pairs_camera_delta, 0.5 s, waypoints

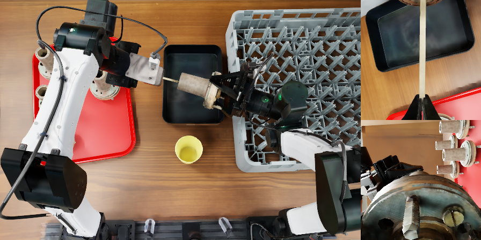R 81 -78 754, -94 -31 11, 0 33 94, 93. L -93 -118 760, 45 10 89, -25 97 2, 4. Camera 909, 0 -30 -95

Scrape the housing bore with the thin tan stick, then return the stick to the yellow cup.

R: position x=+0 y=+0 z=+0 rotation rx=+0.0 ry=+0.1 rz=+0.1 grip=-41 | L: position x=-37 y=+50 z=+7 rotation rx=-5.8 ry=-1.9 rz=-15.9 grip=-4
